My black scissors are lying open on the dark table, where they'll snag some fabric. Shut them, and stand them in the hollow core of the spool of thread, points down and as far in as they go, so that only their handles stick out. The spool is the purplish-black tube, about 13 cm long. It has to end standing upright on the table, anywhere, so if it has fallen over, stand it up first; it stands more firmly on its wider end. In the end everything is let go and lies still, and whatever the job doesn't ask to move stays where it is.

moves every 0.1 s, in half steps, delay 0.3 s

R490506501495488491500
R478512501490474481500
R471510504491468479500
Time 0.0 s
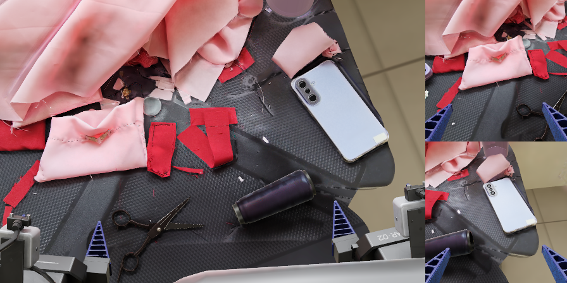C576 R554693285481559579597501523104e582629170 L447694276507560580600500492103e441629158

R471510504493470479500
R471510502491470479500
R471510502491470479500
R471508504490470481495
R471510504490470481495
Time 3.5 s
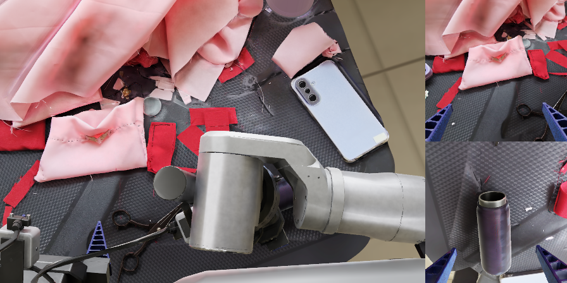C576 R518713285516599507460500592090e566642267 L447694276507560580600500492103e441629158

hold
hold
hold
R504520499
R508538497
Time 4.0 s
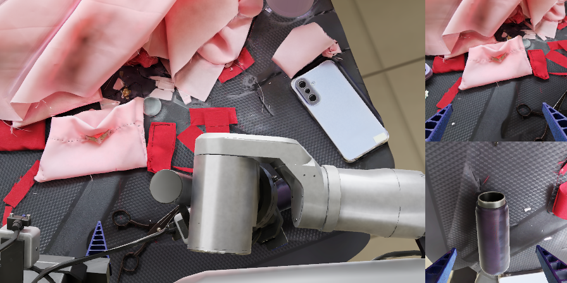C576 R517713285516598507459500591090e566640268 L447694276507560580600500492103e441629158

R511530495
R508524499498500500494e506482519
R504526501500498500494e503478523
R509524507
R504516501
R502514500500500500495
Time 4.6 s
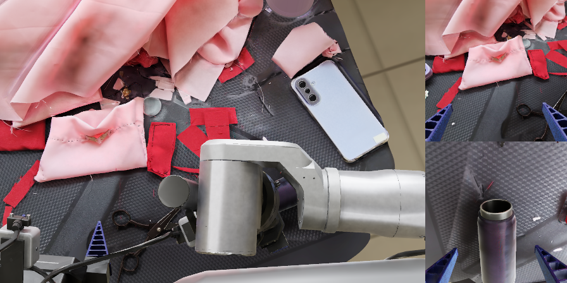C576 R519720285516599507459500591086e567640269 L447694276507560580600500492103e441629158

R500514500500500502495e498490512
R500514498e498486514
R503510504
R502510500
R502510500
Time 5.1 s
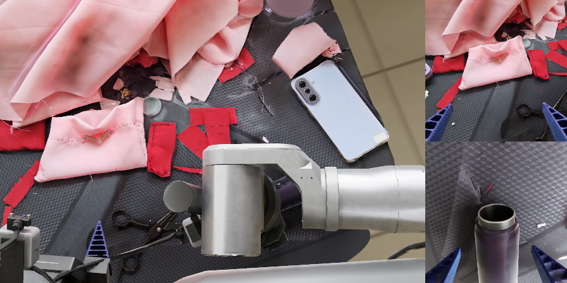C576 R519725285515599507459500591080e567638270 L447694276507560580600500492103e441629158

R500512500
R500508498498500500460
R498502498498500500460e495494507
R496500497500500500460
R498500502502500500460
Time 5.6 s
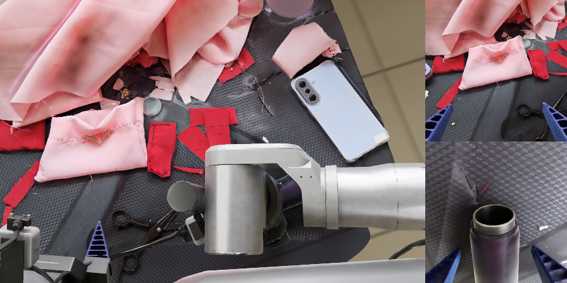C576 R520727286516599507459500591073e567638271 L447694276507560580600500492103e441629158

R498500500500500500460
R498498500500500500460
R498500500500500500460
hold
hold
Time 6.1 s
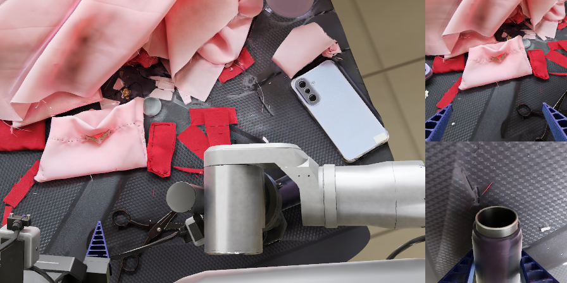C576 R520727285516598507459500591045e567637271 L447694276507560580600500492103e441629158

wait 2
R497464506505508511490
R492430511507514521490
R489430521509516525490
R485444522510518528490
R486462532512520530490
R483476540512520530490
R486482543510522530490
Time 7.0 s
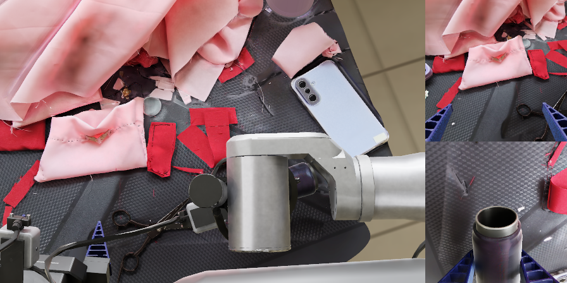C576 R519716289503599511470490595045e576634272 L447694276507560580600500492103e441629158

R486482543510522530490
R490482543512522530490
R491482541512522530490
R495484542512522530490
R495482542512522530490
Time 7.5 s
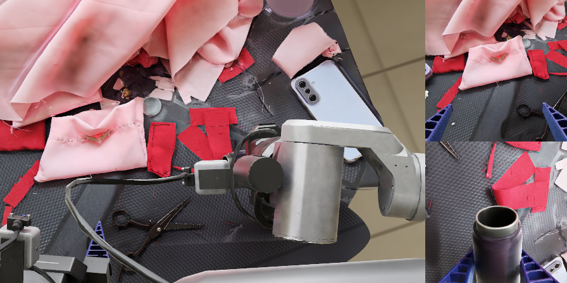C576 R515710298481596522491476597045e587633269 L447694276507560580600500492103e441629158

R499484538510522530490
R497484538512520530490
R501484538512522530490
R503484537510522530490
R507486537510522528490
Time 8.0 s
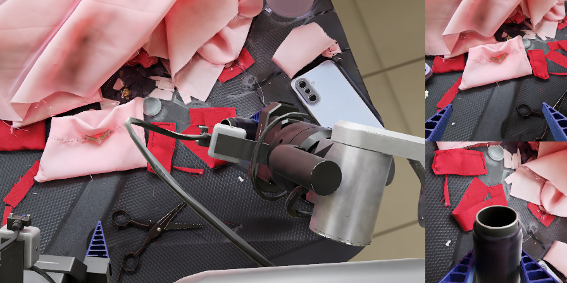C576 R512705310460582540522466592045e597635259 L447694276507560580600500492103e441629158

R507488537512522528490
R506490533512522530490
R508492531510522530490
R510492532510522530490
R510492532510522530490
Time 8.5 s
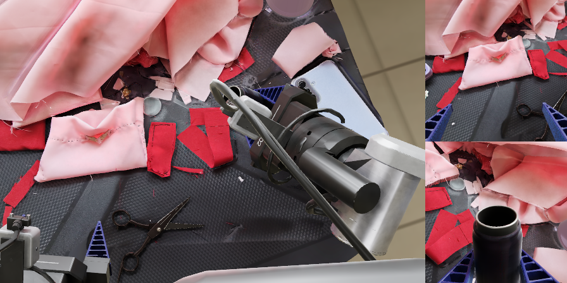C576 R511700320449564557548466581045e600640247 L447694276507560580600500492103e441629158

R512494528510524530490
R514494530510524530490
R517498526510524530490
R519500527510524528490
R520518519510522530490
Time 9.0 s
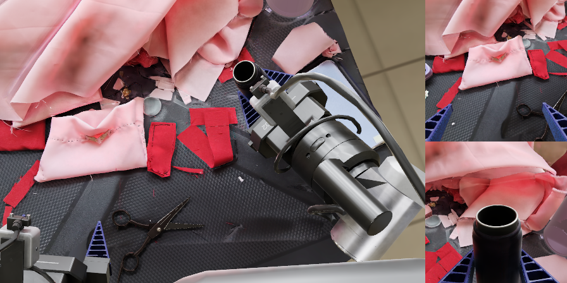C576 R512697328446544572569475567045e595648233 L447694276507560580600500492103e441629158

R522532513510522530490
R520532503502514514490
R516526498501510506490
R512520500505508507490
R511528495501506508490
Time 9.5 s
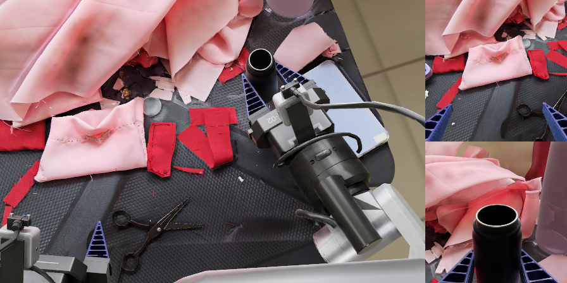C576 R515699334453520586587492549045e576656217 L447694276507560580600500492103e441629158

R512522498501506506490
R508514499501506504490
R506514499501504504490
R508514499501504504490
R508514499502504502490
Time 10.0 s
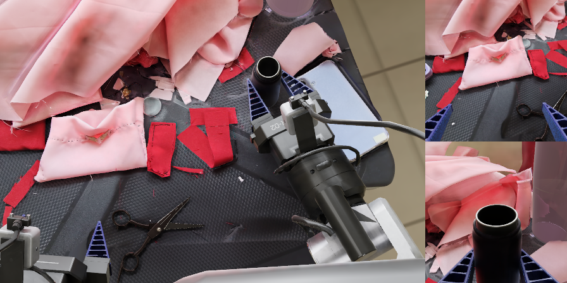C576 R517704333457515589590497544045e568658215 L447694276507560580600500492103e441629158

R506510501504504503490
R504506501
R502502500e507500505
Re512500504
hold
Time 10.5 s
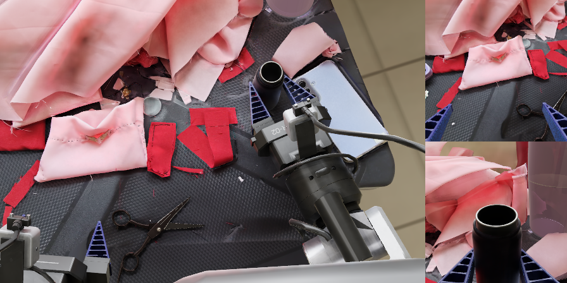C576 R518707333460512591591499541045e564658215 L447694276507560580600500492103e441629158

hold
hold
hold
hold
R502504500
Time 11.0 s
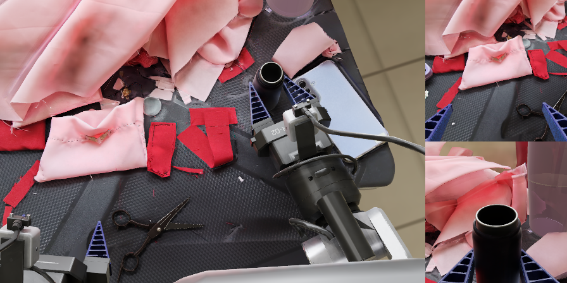C576 R519707333460512591591499541045e565658216 L447694276507560580600500492103e441629158

R502510500
R502512500
R500512500
R498510500
R500512500
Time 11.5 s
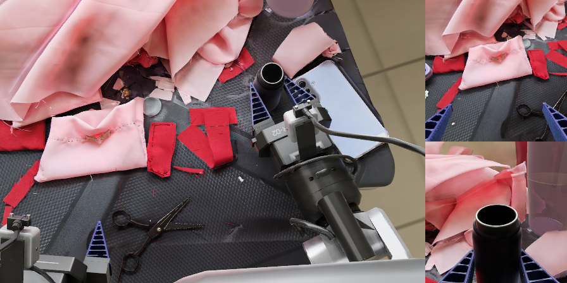C576 R519708333460512591591499541045e565658216 L447694276507560580600500492103e441629158

R500512500e508500513
R500512500e510500513
R500500500500500500490
R500500500
hold
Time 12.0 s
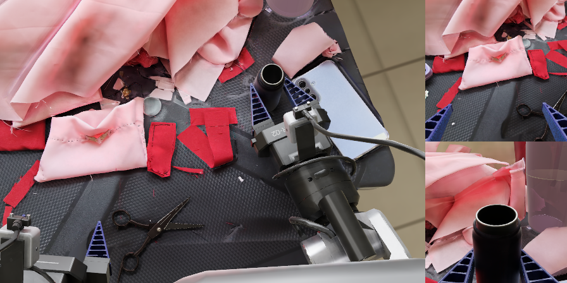C576 R519710334460511591592499540045e565658218 L447694276507560580600500492103e441629158

hold
hold
R500502500500500500535 L510514499497516504500
R500502500500500500535 L519528496493532505500
R500500500500500500529 L523534497491538507500
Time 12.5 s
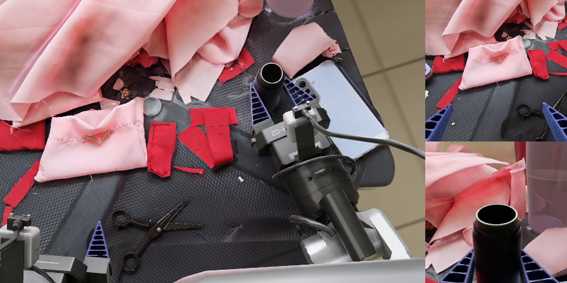C576 R519710334460511591592499540045e566658219 L447694276507560580600500492103e439629158

R500500500500500500510 L523534497493538509500
R511494475 L523532497493538507500
R521490450 L521532497493538507500
R528490439 L520532499493538507500
R526486441e539486449 L523534497493538507500
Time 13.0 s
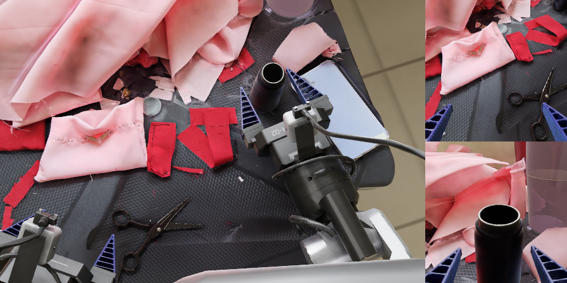C576 R519709333460511591592499540079e566658218 L453701275526565571593504463103e419629167

R536482444e547482452 L523534497493540507500
R539478447 L521534497493538507500
R546472454 L518532498493536507500
R550470458 L521530497493536507500
R534480474 L512520500495524505500
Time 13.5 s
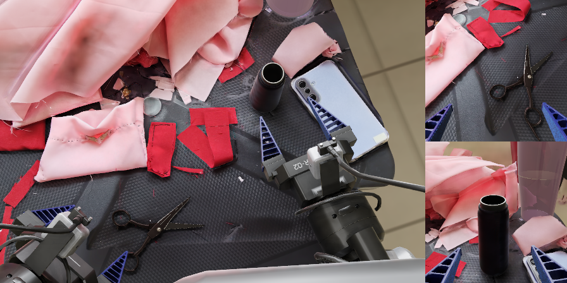C576 R528706319461511591592499540079e575654205 L459710273544572554574505433103e399627186

R534480474 L510520499495522505500
R543474467 L515526496495530505500
R538482473 L510520499497522504500
R529484480 L508518501497518504500
R527482479 L510518497496520503500
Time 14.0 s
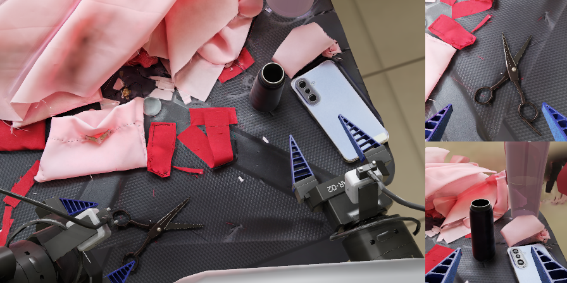C576 R537700311460511591592499540079e584649196 L463715272552576538556504417103e392625203

R527484479 L506516501495518505500
R520488483 L504514499497514504500
R518490486 L506510501498510502500
R509496493 L506512499498512502500
R502498498 L508510499497514504500
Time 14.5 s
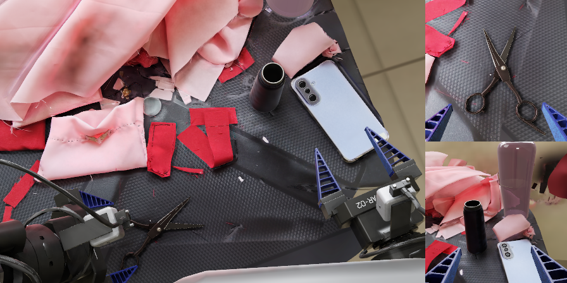C576 R546695305460511591592499540079e590643190 L466720272556579524537502407103e391625216

L506510499497510504500
L506508501498510502500
L504510499498510502500
L504510501500510502500
L506510499498510502500
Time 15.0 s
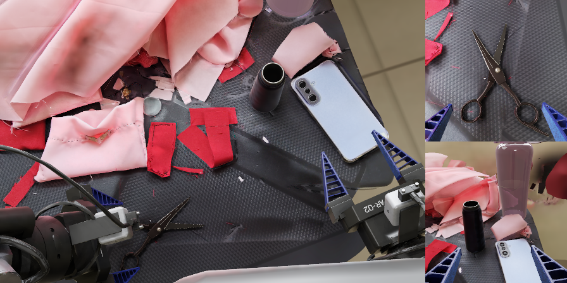C576 R547694304460511591592499540079e592641189 L467723272556581518528501404103e392626221

L504506501
hold
hold
hold
hold
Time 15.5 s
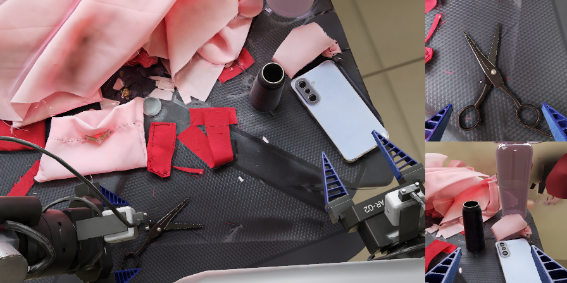C576 R547694304460511591592499540079e592641189 L469725271556582512520500402103e393628225

L500506498
L500512498
L500516498
L498516498
L498508498
L494502497e494488511
L492502499e492484513
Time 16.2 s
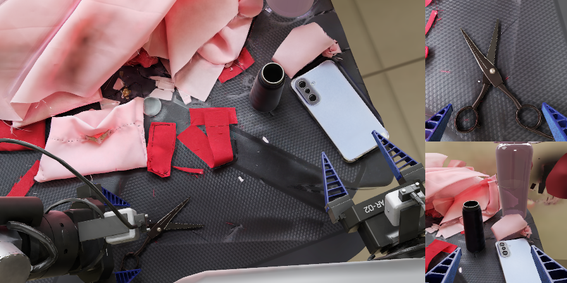C576 R547694304460511591592499540079e592641189 L469727271556582512520500402103e394629225

L488502498
L492500499
L492500499
L490500499
L490502499
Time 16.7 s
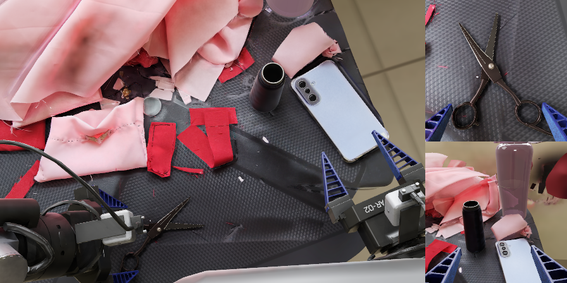C576 R547694304460511591592499540079e592641189 L467728271556582511520500402103e393627226

L494502499e494488513
Le496486516
L496500499500500500460
L498500500500498500460
L498500502500500500460
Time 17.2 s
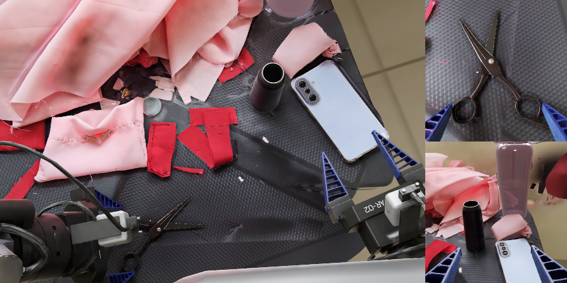C576 R547694304460511591592499540079e592641189 L466728270556582512520500402103e392626227

L502498500500500500460
L498500500500500500460
L500500498500500500460
L498502502500500500475
L498500500500500500478
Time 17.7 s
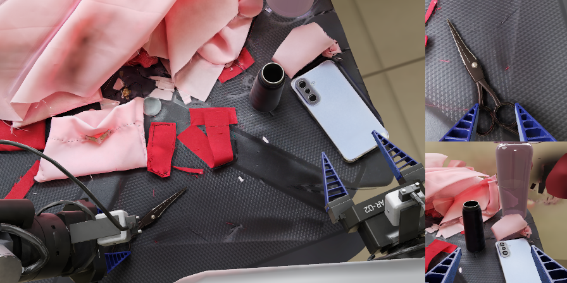C576 R547694304460511591592499540079e592641189 L466728270556582512520500402034e392625228

L498502500500500500478
L498502498500500500479
L494504499500500502492
L494502499
L494502497
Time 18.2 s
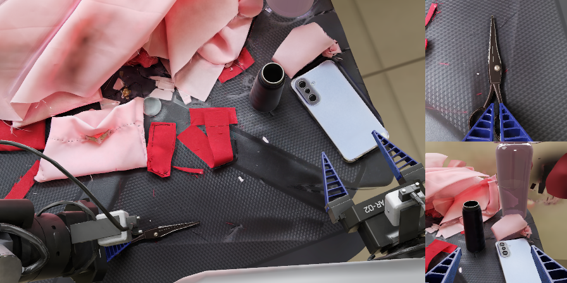C576 R547694304460511591592499540079e592641189 L466728270557581512520500402008e392625228

L496502497
L496502497
L496502497
L496502497
L496502497
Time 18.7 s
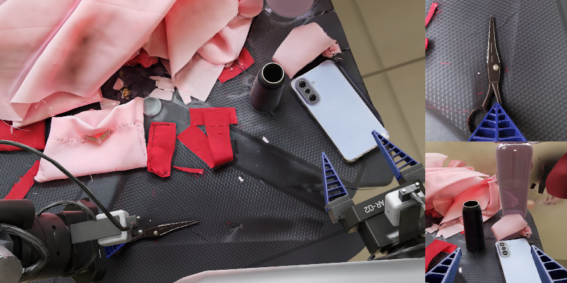C576 R547694304460511591592499540079e592641189 L466728271557582512520500402000e392625228

L496502497
L498492500
L500484500
L499482504500508502540
L495486505501516504540
L493488509501516504540
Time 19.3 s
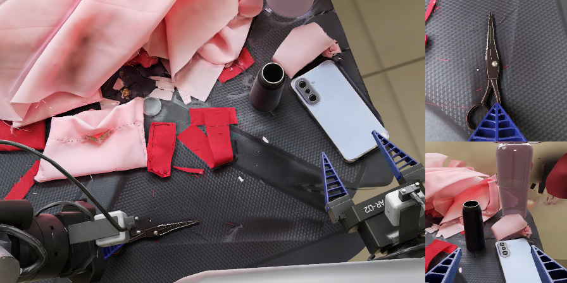C576 R547694304460511591592499540079e592641189 L465727270556582511520500402000e392624228

L497492506500510502540
L497496506502510502536e501486524
L496498503501514504520e502486529
L493498505501516506506
L497498506499512504500
